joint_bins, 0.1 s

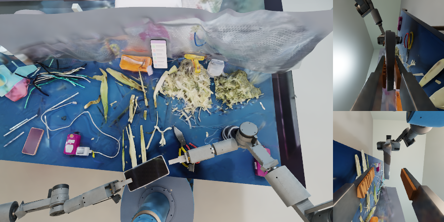R joints -26 58 -58 -9 -82 -24, 321 -116 137, -34 94 0, 0 -1 100, 42. L joints 59 34 -117 120 26 -67, 236 46 135, 45 -89 -1, 0 1 -100, 9. Camera 339 -148 800, 27 10 -96, 8 -99 -9

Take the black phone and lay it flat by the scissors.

127 129 124 128 133 128 154 128 128 128 128 128 128 0
